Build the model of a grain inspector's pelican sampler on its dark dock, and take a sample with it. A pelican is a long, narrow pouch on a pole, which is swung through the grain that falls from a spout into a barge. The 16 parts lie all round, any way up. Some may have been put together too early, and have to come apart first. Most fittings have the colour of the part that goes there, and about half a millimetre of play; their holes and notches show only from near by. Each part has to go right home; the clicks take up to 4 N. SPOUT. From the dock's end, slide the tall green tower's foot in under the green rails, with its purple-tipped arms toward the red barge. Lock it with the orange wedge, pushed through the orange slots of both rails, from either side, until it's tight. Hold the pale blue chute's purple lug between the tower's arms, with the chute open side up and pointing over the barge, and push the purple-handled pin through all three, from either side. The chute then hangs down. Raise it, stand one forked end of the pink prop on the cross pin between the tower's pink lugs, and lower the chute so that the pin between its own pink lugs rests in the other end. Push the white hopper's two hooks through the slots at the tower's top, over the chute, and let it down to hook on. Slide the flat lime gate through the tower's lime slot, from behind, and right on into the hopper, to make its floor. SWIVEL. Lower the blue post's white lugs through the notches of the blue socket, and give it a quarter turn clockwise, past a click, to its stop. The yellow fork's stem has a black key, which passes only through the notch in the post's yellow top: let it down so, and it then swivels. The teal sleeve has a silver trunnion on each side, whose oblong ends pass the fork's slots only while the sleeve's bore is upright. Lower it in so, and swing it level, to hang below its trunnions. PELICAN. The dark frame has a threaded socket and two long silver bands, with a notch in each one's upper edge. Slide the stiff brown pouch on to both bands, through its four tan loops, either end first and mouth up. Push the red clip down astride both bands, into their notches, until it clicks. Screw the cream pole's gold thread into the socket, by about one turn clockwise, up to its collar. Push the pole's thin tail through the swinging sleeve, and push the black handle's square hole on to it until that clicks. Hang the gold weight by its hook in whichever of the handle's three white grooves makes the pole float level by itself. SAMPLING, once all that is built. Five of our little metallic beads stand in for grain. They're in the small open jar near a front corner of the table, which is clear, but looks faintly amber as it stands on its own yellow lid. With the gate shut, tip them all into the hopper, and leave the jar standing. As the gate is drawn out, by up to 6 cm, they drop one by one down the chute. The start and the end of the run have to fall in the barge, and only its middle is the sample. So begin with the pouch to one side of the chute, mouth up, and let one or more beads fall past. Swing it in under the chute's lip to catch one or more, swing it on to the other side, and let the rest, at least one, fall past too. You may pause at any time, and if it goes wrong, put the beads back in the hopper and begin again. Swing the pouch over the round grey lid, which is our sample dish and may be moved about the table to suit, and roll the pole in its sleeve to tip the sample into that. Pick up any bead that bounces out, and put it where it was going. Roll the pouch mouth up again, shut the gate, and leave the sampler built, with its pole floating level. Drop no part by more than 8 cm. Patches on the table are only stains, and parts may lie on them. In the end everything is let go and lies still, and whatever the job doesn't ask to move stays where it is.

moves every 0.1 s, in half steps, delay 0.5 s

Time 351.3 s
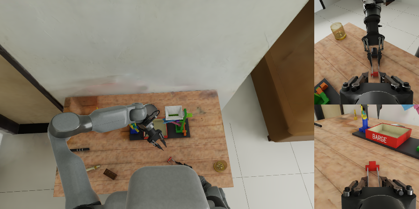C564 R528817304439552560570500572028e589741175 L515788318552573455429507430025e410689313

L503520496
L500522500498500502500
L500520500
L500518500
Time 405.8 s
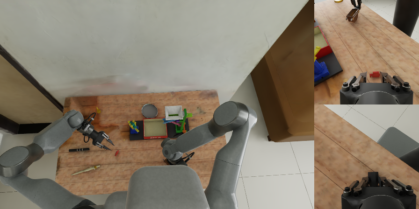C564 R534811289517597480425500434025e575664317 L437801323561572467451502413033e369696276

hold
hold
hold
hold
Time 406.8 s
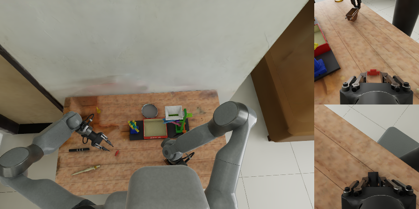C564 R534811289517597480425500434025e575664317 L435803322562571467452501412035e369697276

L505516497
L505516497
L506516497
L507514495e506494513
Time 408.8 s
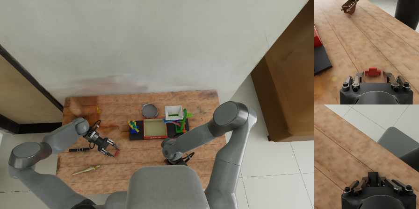C564 R534811289517597480425500434025e575664317 L442817318563570467453501412049e374701283

hold
hold
hold
L500500500500498500460
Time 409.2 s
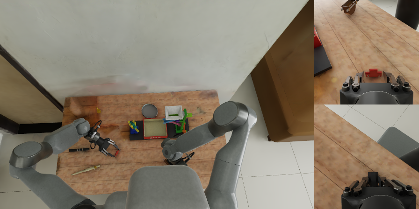C564 R534811289517597480425500434025e575664317 L443818318563570467453501412049e374701283

L500500500500498502460
L500500498500498502462
L500500500500500500464
L500500500500500500464
L500500502500498500464
L500500500
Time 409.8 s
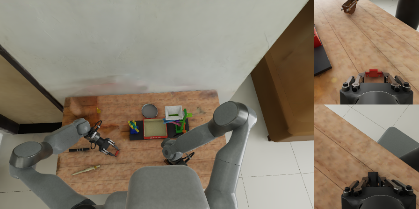C564 R534811289517597480425500434025e575664317 L443818317563570467453500412038e374701283

hold
hold
hold
hold
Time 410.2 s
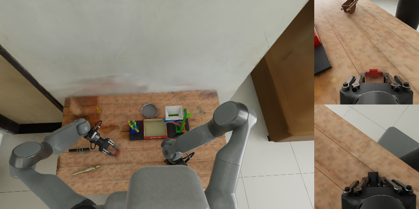C564 R534811289517597480425500434025e575664317 L443818317563571467453500412037e374700283

L508472499
L516442498500502500490
L526452500502506498490
L532478500502506498490
L531494494
L531494496500504500490
L531492498500506500490
L532492500502506500490
L532492500
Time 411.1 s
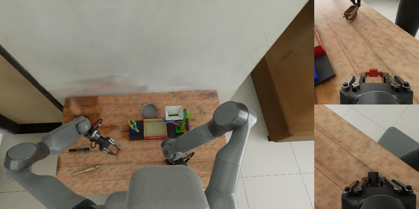C564 R534811289517597480425500434025e575664317 L446811317562571467452500412037e373697281

L526494500502504500490
L526494500500506500490
L528494500
L531494498500504500490
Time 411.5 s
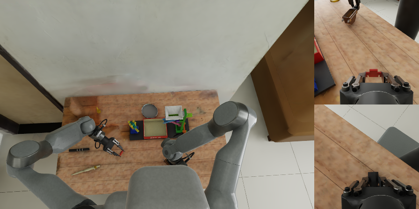C564 R534811289517597480425500434025e575664317 L452810316561571465450500413037e374697284

L531496496502506500490
L533494498502506498490
L533494498
L531496498500504500490e519490523
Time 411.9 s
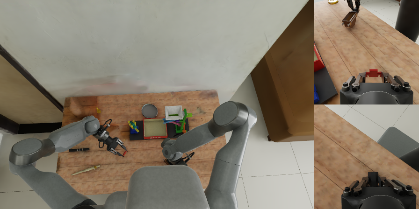C564 R534811289517597480425500434025e575664317 L457809315560571463448500415037e376697286

L529496496e519488523
L525496497500506500490
L525496497
L531494498502504500490
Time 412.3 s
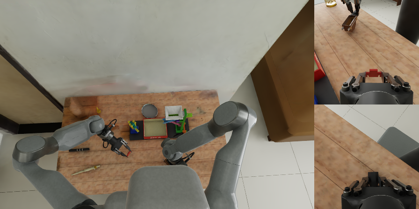C564 R534811289517597480425500434025e575664317 L463808314559571462445500416037e378697289

L533494498502504500490
L533494496500506500490
L531494498
L531494498500504500490
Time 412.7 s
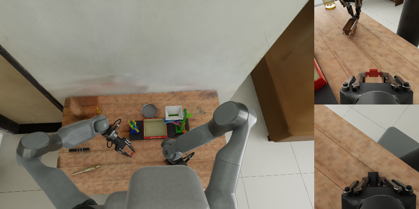C564 R534811289517597480425500434025e575664317 L469808314558571460443500418037e381696293

L527496498500504500490
L529496498502506500490
L529496496
L533496496500506498490
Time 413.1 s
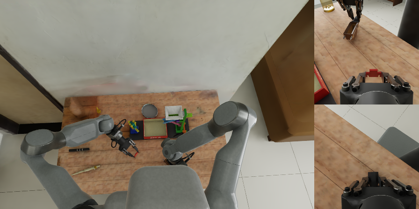C564 R534811289517597480425500434025e575664317 L475807313557571459441500419037e384696296

L531496496e523494521
L531496498500504500490e525492522
L527496498502504502490
L531494498502506500490
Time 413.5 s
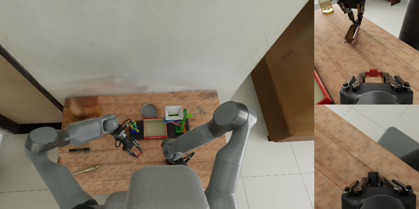C564 R534811289517597480425500434025e575664317 L480806312556571457439500421037e387696299

L529494498
L528494500
L529496498500504500490
L533496496
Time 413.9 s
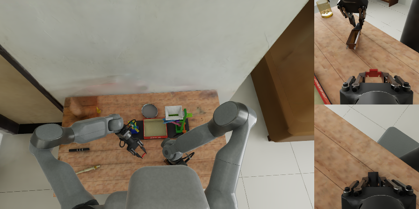C564 R534811289517597480425500434025e575664317 L486806311555571456437500422037e392695302

L531496498500504500490
L529496498500504500490
L531496498
L531496498500504500490
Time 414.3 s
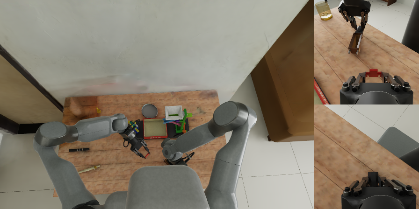C564 R534811289517597480425500434025e575664317 L491805311553571455435500424037e395695305

L528496500500504500490e526494516
L529496498500504500490
L526496500502504500490
L528496500502504500490
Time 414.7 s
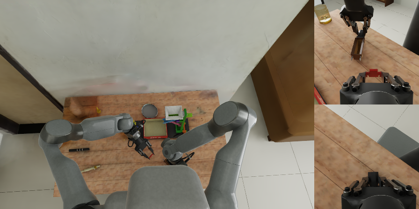C564 R534811289517597480425500434025e575664317 L497804310552571453433500426037e400696308

L530494500502504498490
L528496500500504498490
L522498501
L520498501500504500490
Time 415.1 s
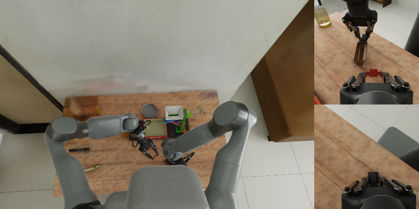C564 R534811289517597480425500434025e575664317 L503804309551571451431500428037e404695311

L518496500e523492511
L520496499e521492509
L514498500
L510498501502502500490
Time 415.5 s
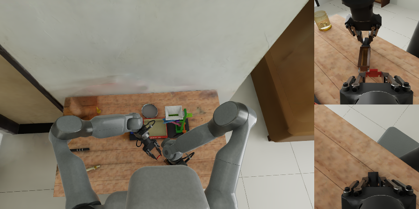C564 R534811289517597480425500434025e575664317 L508803308550571450429500429037e408696313

L510502503
L510504503
L510506503
L510506501500502500490
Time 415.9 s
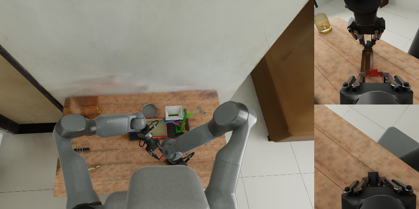C564 R534811289517597480425500434025e575664317 L512803308549571449428500431037e412695314

L510506501
L510506501
L510504501
L510504501500502500490
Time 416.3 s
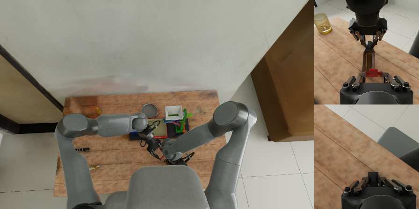C564 R534811289517597480425500434025e575664317 L513803308549571450428500431037e414695315

L510504501
L510506499
L510506499500502500490
L510504501
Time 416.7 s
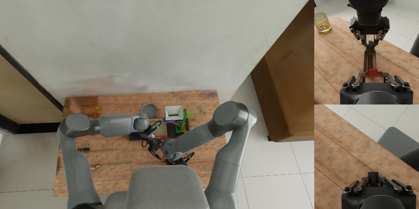C564 R534811289517597480425500434025e575664317 L515805307548571449427500431037e416697316

L506502501
hold
hold
hold
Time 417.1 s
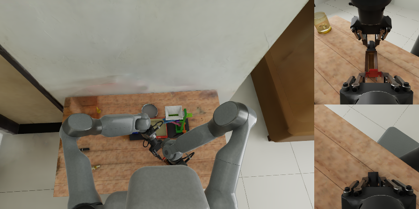C564 R534811289517597480425500434025e575664317 L516806307547572449427500432037e417698316

L502502502
L502506502
L502508500500502498490
L502510500
L502510502
L502508502
L500506500
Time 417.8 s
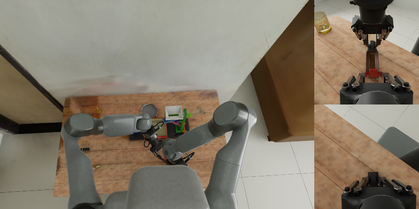C564 R534811289517597480425500434025e575664317 L517807307547571448426500432037e419698317

L498508500
L498508500
L498506500
hold
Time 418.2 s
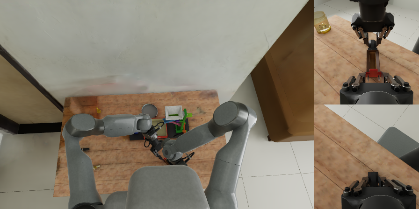C564 R534811289517597480425500434025e575664317 L518808307547571448426500433037e419700317

hold
hold
hold
L500504500
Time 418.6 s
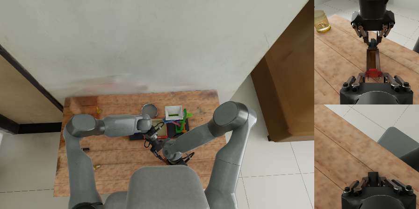C564 R534811289517597480425500434025e575664317 L518809307547571448426500433037e420700317

L500508500
L500512500
L500510500
L498512500
L498510502
L498512502
L498512500
L500500500
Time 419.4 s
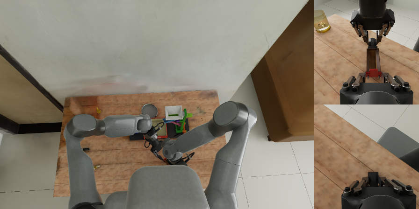C564 R534812289517597480425500434025e575664317 L518810307547571448426501433037e420701317

hold
L500500500
hold
hold
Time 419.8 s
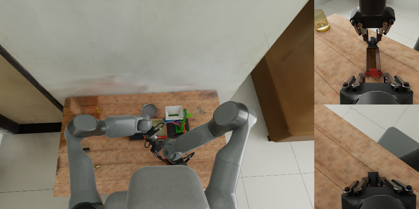C564 R534811289517597480425500434025e575664317 L518811307548571448425501433037e420702317

hold
hold
L500502500498502498490
L498506500496502497490
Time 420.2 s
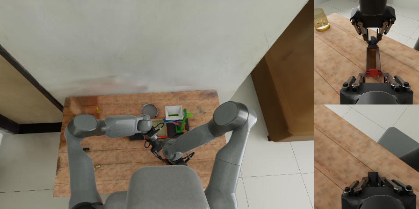C564 R534811289517597480425500434025e575664317 L518811307547571448426500433037e420702317

L498510502496500497490
L500508502
L500508502
L500500500
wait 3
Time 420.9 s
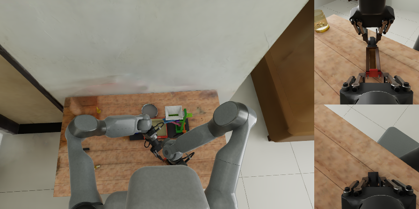C564 R534811289517597480425500434025e575664317 L518812307548569446425501434037e421703317

hold
L500502500500500500514
L500502500500500500508
L500500500500500500506
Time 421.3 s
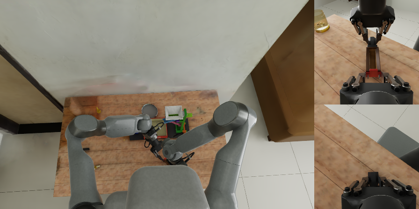C564 R534811289517597480425500434025e575664317 L518812307548569446425500434037e421703317

hold
hold
hold
hold
hold
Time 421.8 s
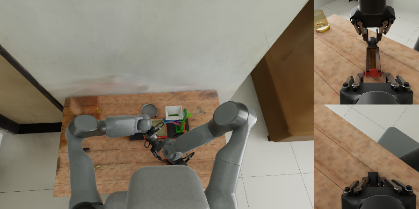C564 R534811289517597480425500434025e575664317 L518812307548569446425500434044e420703317

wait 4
L488484513
L478470525
L474472525
L476482513500496498500
L473488502500494498500
L473488502500494500500
L473490502500494500500
L473490502498494500500
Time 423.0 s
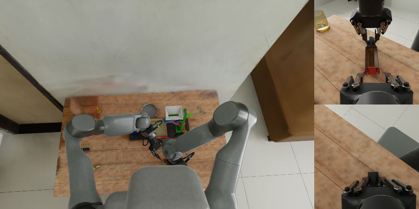C564 R534811289517597480425500434025e575664317 L515809310547570446425500434045e418701316

L472496498498494500500
L473498494500492500500e475482489
L471500492500492500500e473482488
L469500492500492500500
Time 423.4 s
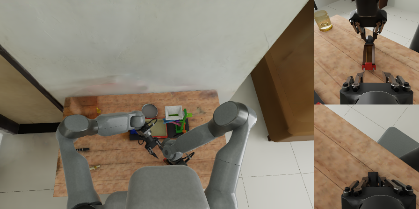C564 R534811289517597480425500434025e575664317 L510806311550569448427501431045e413698314

L473500492500492498500
L471500492498492500500
L471500492498492500500
L473500494500492500500
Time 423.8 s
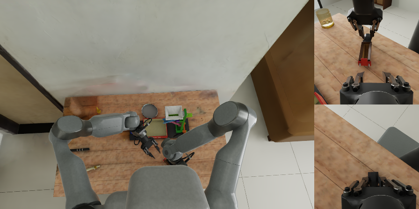C564 R534811289517597480425500434025e575664317 L504805311552569451431501428045e407696312

L473502492500494500500
L473500492500494500500
L471500494500492500500
L471500494500492498500
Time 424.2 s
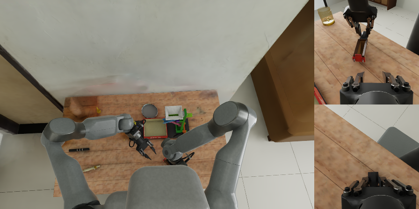C564 R534811289517597480425500434025e575664317 L498805310555569453435501424045e401694309

L471502492500492500500
L471500492498492500500
L473500492498492500500
L473500494500492500500
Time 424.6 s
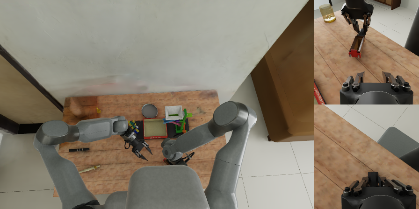C564 R534811289517597480425500434025e575664317 L492806309558569456439501421045e395694305

L473500492500492498494
L473500494500492498494
L471502494500492500495
L473500494500492500500
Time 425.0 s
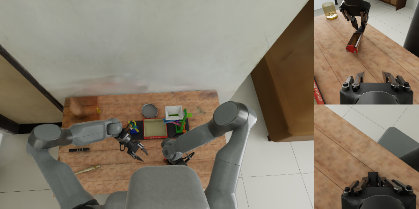C564 R534811289517597480425500434025e575664317 L486806308560569459444501417045e389693301

L473500492500492500500
L473500492500492500500
L473500494500492500500
L473500494500492500500
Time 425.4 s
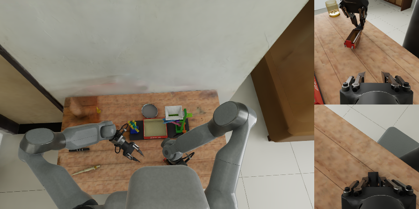C564 R534811289517597480425500434025e575664317 L481806307563569463448501414040e384692296

L473500494500492500500
L473500494498492498500
L471500494500492498500
L471502494500492500500
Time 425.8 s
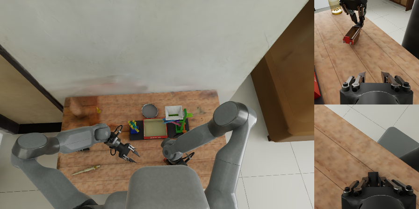C564 R534811289517597480425500434025e575664317 L475806306565569467453501412039e379691290

L473500494500492500500
L473500494500492500500
L471500494500492500500
L475500493500492498500
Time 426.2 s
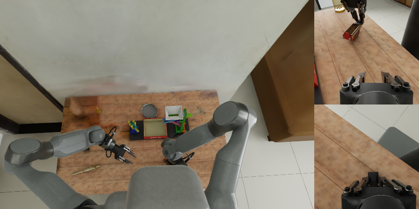C564 R534811289517597480425500434025e575664317 L469806305567568470458501409039e375691285

L475500495500492498500
L473500494498492500500
L473500494500492500500
L473500494500492500500e481508461
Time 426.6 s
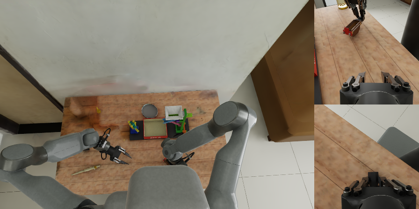C564 R534811289517597480425500434025e575664317 L463807304568569474463501407039e371691278

L471500492500492498500
L472500496500492498500
L473502494500492500500
L473502494500492500500
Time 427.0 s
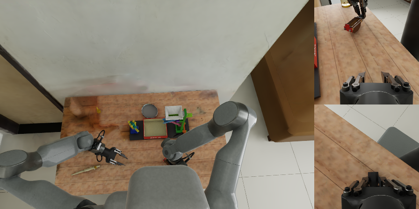C564 R534811289517597480425500434025e575664317 L458807303570568478468501405039e367691272

L473500494498492500494
L473500494498492500494
L470500496500492498500
L470500496500492498500
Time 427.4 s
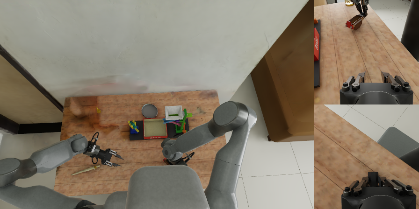C564 R534811289517597480425500434025e575664317 L452807302571568482474501404039e364692264

L470502496500492500500
L470502496500492500500
L470502496500492500500
L470502496500492500500
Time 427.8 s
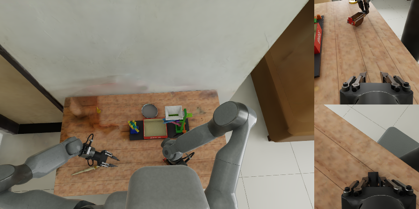C564 R534811289517597480425500434025e575664317 L446807301572568485479501402034e362692258

L470500496500492500500
L470500496500492500500
L470500496500492500500
L470502496500492500500
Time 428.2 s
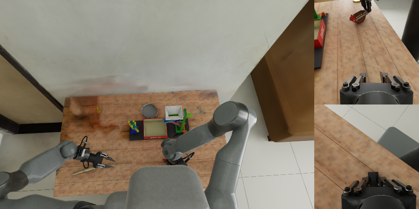C564 R534811289517597480425500434025e575664317 L441807300573567489484501401033e360693251

L470502496500492500500
L470502496500492500500
L470500496500492498500
L470502496500492498500
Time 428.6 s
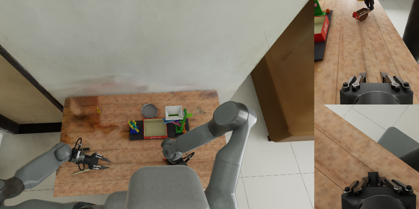C564 R534811289517597480425500434025e575664317 L435807299573567493490501401033e359693245

L470502496500490500500
L470500496500490500500
L470500496500492500500
L470500498502492500500
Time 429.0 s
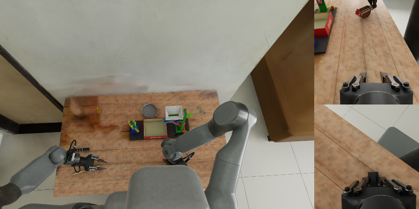C564 R534811289517597480425500434025e575664317 L429807298574567497495501400033e359694239

L470500498502492500500
L468500498500492500500
L470500500500492500500
L472500500502492498500
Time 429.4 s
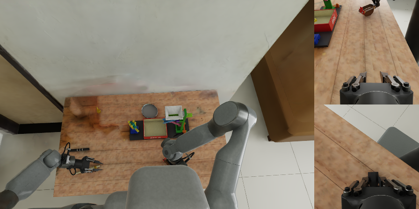C564 R534811289517597480425500434025e575664317 L423808296574567501501500400033e358695232

L472500498502492498494
L468500498500490500494
L470498498500490500495
L470498500500490500500
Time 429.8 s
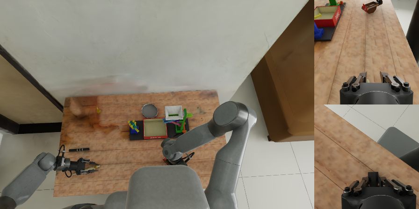C564 R534811289517597480425500434025e575664317 L417808295574567504506500400033e359696227

L470500498500492500500
L468500498500492500500
L470500498500492498500
L472498500502492498500
